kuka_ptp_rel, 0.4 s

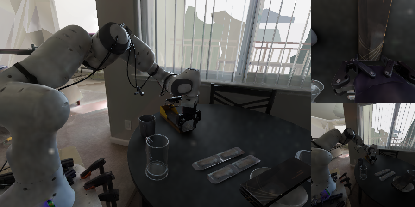R joints 38 60 -35 -83 40 129 90, 700 128 25, 0 0 -100, 99 -16 0, 89. Camera 52 -504 562, 51 76 -39, 83 -56 1

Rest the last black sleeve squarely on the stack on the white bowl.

PTP_REL {A1 0.23, A2 0.14, A3 -0.14, A4 0.12, A5 0.19, A6 -0.10, A7 0.03}
GRIP(88.2)
